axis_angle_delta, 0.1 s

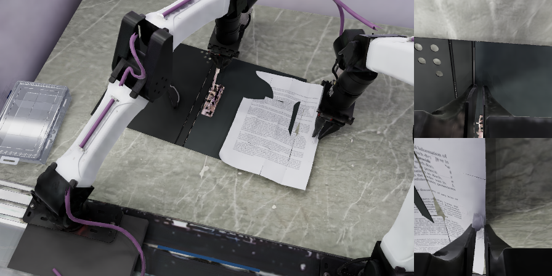R 325 -183 20, -4 12 -99, -15 -98 -11, 11. L 476 87 18, 21 3 -98, -11 -99 -5, 6. Camera -111 -5 712, 46 10 -88, 22 -97 0

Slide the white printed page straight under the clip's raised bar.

right position: 1.4 3.0 0.9; rotation: 0.88 -0.47 0.01 6.6; gripper: 0.0
left position: 0.4 -0.7 2.1; rotation: -0.67 -0.63 -0.38 3.9; gripper: 0.7
